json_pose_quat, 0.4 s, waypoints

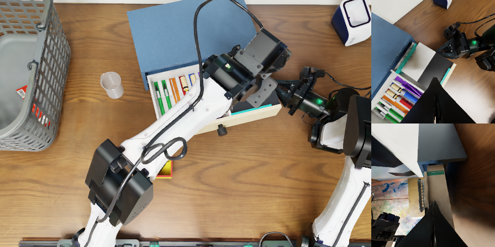R 436 -196 90, 54 84 -3, -5 0 -100, 0. L 380 -125 204, 39 -38 -84, -70 -71 0, 0. Camera 33 39 898, 33 0 -94, 0 -100 0
{"right": {"position": [0.436, -0.196, 0.090], "rotation": [0.674, -0.683, 0.217, -0.181], "gripper": 0.000}, "left": {"position": [0.380, -0.125, 0.204], "rotation": [0.108, 0.887, -0.363, 0.263], "gripper": 0.000}}

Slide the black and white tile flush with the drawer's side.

{"right": {"position": [0.433, -0.195, 0.101], "rotation": [0.675, -0.682, 0.208, -0.190]}}
